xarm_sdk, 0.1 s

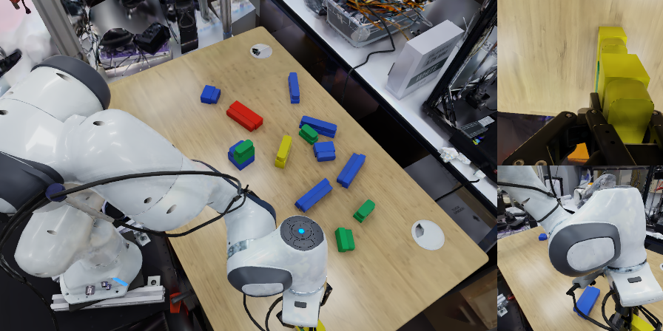R 412 -335 111, 4 -26 -96, 97 23 -2, 32. Camera 244 -407 978, 19 50 -85, 94 -35 0
arm.set_servo_cartesian([411.9, -335.3, 111.5, -178.7, 15.4, 103.7])
arm.set_gripper_position(307)

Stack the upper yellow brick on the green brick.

arm.set_servo_cartesian([413.8, -337.2, 97.7, -179.7, 15.8, 103.3])
arm.set_gripper_position(2)
